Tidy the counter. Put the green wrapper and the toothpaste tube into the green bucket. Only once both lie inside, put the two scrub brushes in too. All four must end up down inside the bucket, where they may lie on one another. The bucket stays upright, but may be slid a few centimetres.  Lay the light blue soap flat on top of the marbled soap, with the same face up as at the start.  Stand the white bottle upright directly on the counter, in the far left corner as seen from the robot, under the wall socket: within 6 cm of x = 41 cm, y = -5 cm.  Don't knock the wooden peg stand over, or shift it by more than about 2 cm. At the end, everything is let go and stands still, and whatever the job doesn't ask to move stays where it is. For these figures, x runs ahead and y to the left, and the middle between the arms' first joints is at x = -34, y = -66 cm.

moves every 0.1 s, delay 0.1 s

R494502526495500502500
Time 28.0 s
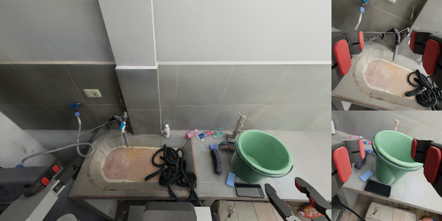C545 R627676304502540592595471510106e613693180 L374671327500536593595471512106e381687186

R487504552490499503500 L502501501
R485506560489499503500 L502501501
R485507560490499503500
R485509559491499503500
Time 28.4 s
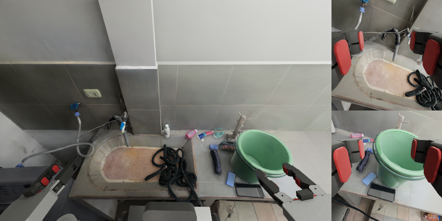C545 R623677324500551586596477513106e615672184 L374670327500536593595471512106e381687186

R485511559492500503500
R484513559493501503500
R483514558494501503500e511446546
R483517558495501503500e510452549
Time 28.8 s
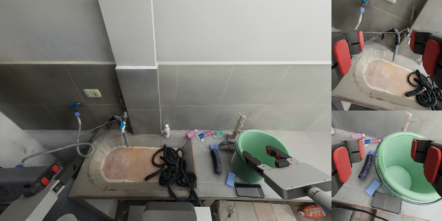C545 R617681350499560580598483514106e617645199 L374670327500536593595471512106e381687186

R483519557496501502500
R484520556497502502500
R484521556497503502500
R484523556498503503500
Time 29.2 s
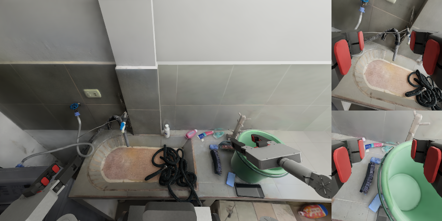C545 R611688374499563577598487512106e618627221 L374670327500536593595471512106e381687186

R484524555499503503500e498478559
R484526554498502503500e498483561
R484527554498502503500
R486529553498503504500
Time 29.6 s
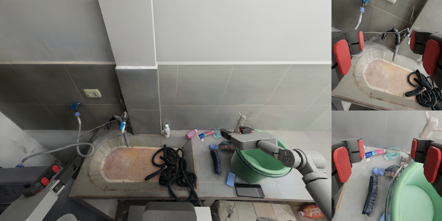C545 R604697398499565576599492508106e616618246 L374670327500536593595471512106e381687186

R487531552499503505500
R488534550499503505500
R489535550498503505500
R490538548498503505500
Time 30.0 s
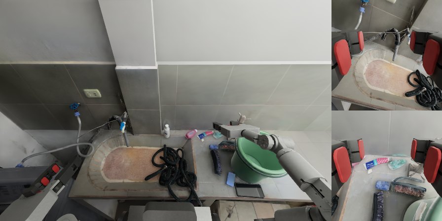C545 R599709421499566576600498503106e613617272 L374670327500536593595471512106e381687186

R491541546498503506500
R493544539499503505500
R494548532499502504500
R498541520
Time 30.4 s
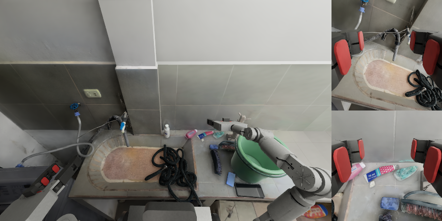C545 R596723439497566575600505499106e612623293 L374670327500536593595471512106e381687186

R500535509
R501519503
R501506500
hold
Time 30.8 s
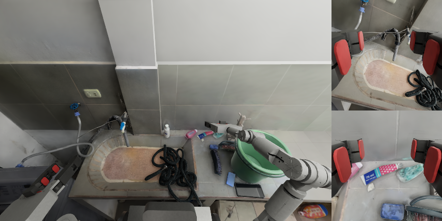C545 R595737444496567574600507498106e611629303 L374670327500536593595471512106e381687186

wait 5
R505504493496512500500
R509509486493523500500
R509510485493526499500
R511512485493526499500
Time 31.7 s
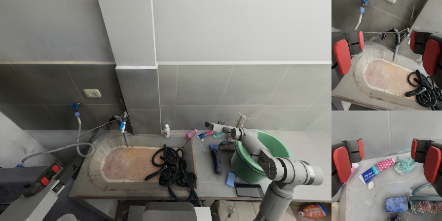C545 R598739441512571569597507476106e591630303 L374670327500536593595471512106e381687186

R514516487493526500500
R517521489492525500500
R521529498493521500500e489544537
R523536505494517500500e510544543
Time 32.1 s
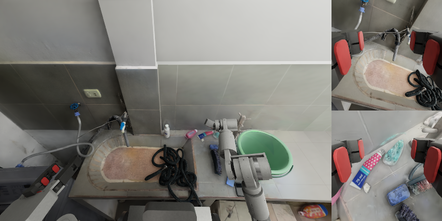C545 R604746437535578553581503442106e564646311 L374670327500536593595471512106e381687186

R519533506496509500500
R512529504498503500500
R504515502
R500504500
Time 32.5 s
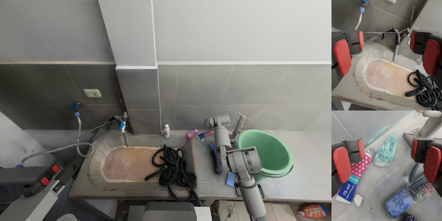C545 R610758439541580544574500432106e567658322 L374670327500536593595471512106e381687186

hold
hold
hold
R503513504500500500495
R506526507500500500495
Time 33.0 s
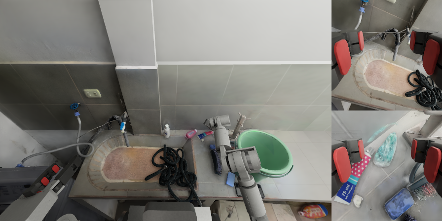C545 R611760440541580544574500432101e568659323 L374670327500536593595471512106e381687186

R507525506500501500495
R505521505500501500495
R504515503500500500495e510503506
R500500500500500500495
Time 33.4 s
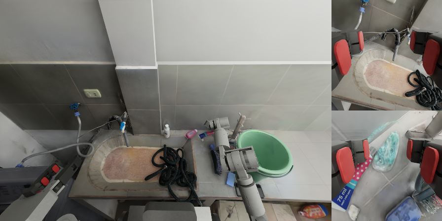C545 R613766443541579545573501432079e568663325 L374670327500536593595471512106e381687186

R500500500500500500495
R502504494498500500495
R500497498500500500495
R500499499500500500495
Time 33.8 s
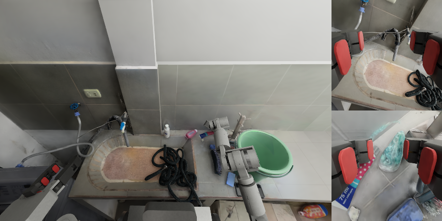C545 R613766443541579545573501431051e570663326 L374670327500536593595471512106e381687186

R500500500500500500495
R500501500500500500495
R500501500500500500495
R500500500500500500495
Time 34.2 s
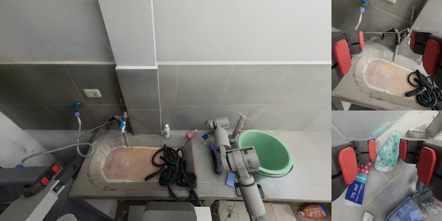C545 R613766443541579545573501431030e569662325 L374670327500536593595471512106e381687186

R500500499500500500496
R500500500500500500495
R500500500500500500496
hold
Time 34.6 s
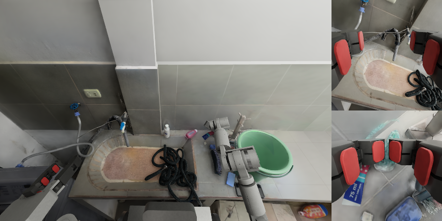C545 R613767442541580545573501431003e569662325 L374670327500536593595471512106e381687186

hold
R500500500500500500508
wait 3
R499499498
R499498496499500500500
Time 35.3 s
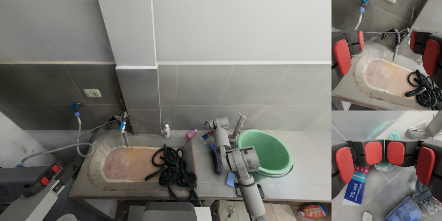C545 R613767442541580545573501431002e569662325 L374670327500536593595471512106e381687186

R496482493
R493467491
R495477495e505486494
R499494499e507494499
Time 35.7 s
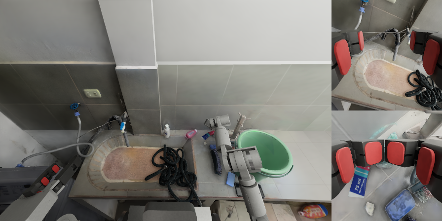C545 R611759440541580544573501431002e569658323 L374670327500536593595471512106e381687186

hold
hold
hold
hold
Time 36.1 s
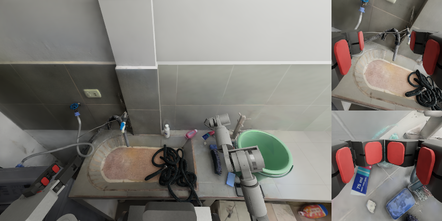C545 R610758439541580544573500432002e570656322 L374671327500536593595471512106e381687186

R487481495502491500540
R474461490505482500540
R472449496507476500540
R475450500506474501540e550447461
R480455505505474501540e567460472
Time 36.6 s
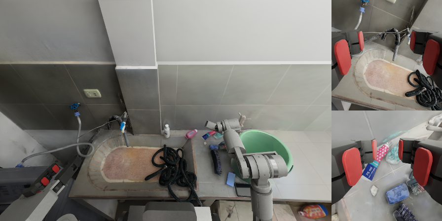C545 R601744436526577558589504454073e578637307 L374671327500536593595471512106e381687186

R484460509505474501532
R488476511505476501510
R491490512504479501500
R496508509502488501500
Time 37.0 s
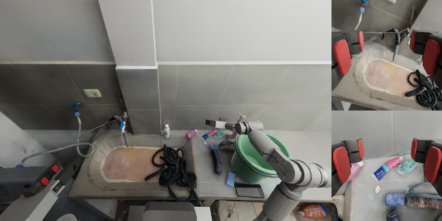C545 R595730440502572569599506490106e605627300 L374671327500536593595471512106e381687186

R500522506501496501500
R500515503
R500504501
hold
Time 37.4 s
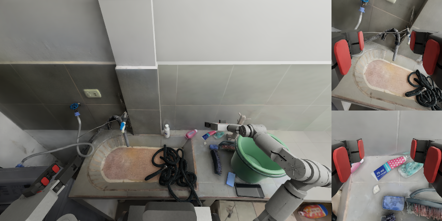C545 R594737442496572569600508498106e615631303 L374671327500536593595471512106e381687186

hold
hold
R498524506
R495548511
R497555510
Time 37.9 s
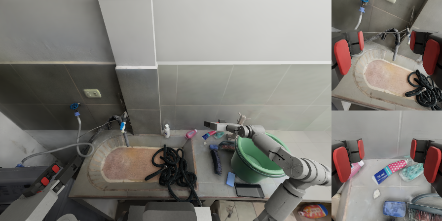C545 R593741445496571570600508498106e615633306 L374671327500536593595471512106e381687186

R500554509
R504540507
R506527504
R505515502
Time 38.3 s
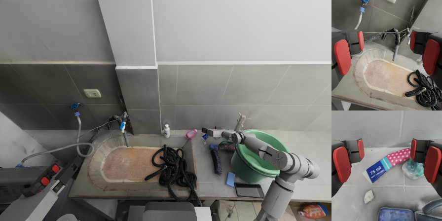C545 R593762447496572569600508498106e615642316 L374671327500536593595471512106e381687186

R502507500
R501504500
R501504500
R500503500
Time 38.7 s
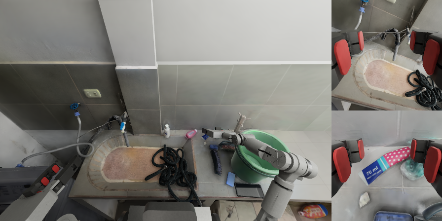C545 R595765448496572570600508498106e616644318 L374671327500536593595471512106e381687186

R500502500
R500502497
R499501495
R499500493
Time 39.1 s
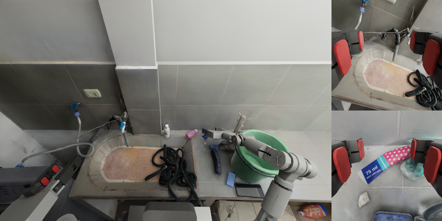C545 R595766447496571570600507498106e616644318 L374671327500536593595471512106e381687186

R500499493
R501485497499504499500
R502472500498508499500
R515480492496515499500
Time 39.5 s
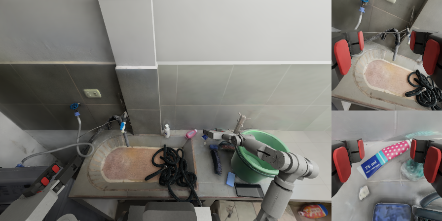C545 R595763444499573569600507494106e610640316 L374671327500536593595471512106e381687186

R528493484494522498500
R532500480493523498500
R531500480494522498500
R524500484495517498500
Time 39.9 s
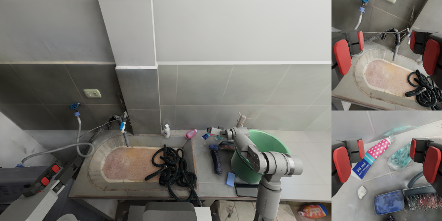C545 R606759438521578559593503464106e589637313 L374671327500536593595471512106e381687186

R517500488496512499500
R508501494498506500500
R502501499
hold
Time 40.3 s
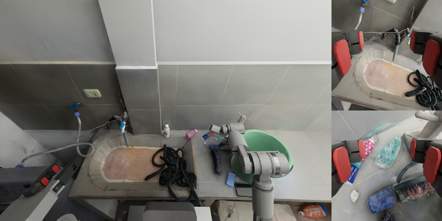C545 R613758435530580552587500450106e580641314 L374671327500536593595471512106e381687186

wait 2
R502513502497502501495
R505526505495504503495
R505527505494505504495
R506522504494505503495
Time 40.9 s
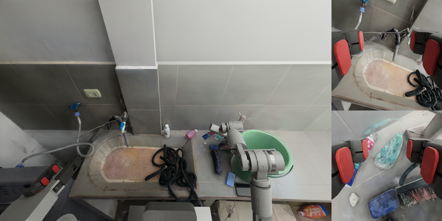C545 R613765436529583547585500447087e581646319 L374671327500536593595471512106e381687186

R504517501496502502495
R502512500499500501495
R501507501500500500495
R501505501500500500495
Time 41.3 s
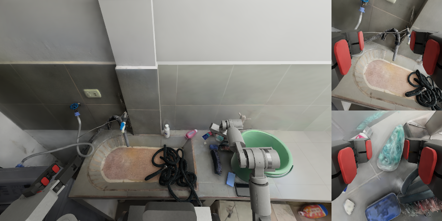C545 R615770437529586543583500444067e583652324 L374671327500536593595471512106e381687186

R500503501500500500495
R500502500500500500495
R500502500500500500495
R500501501500500500495
